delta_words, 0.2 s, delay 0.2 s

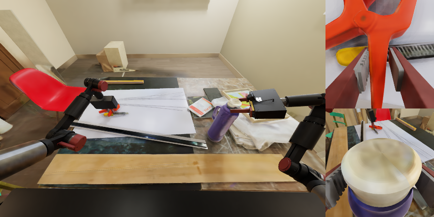R 337 377 372, -85 43 30, 34 2 94, 65. L -382 615 547, -1 98 20, 100 0 3, 21. Base. Head 0 47. Camera 659, 0 73 68, 100 0 0

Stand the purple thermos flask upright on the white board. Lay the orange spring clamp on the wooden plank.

R up 23 tipaway 0 close 40 L right 1 up 20 near 1 tipaway 0 close 21 B500500500 E500499
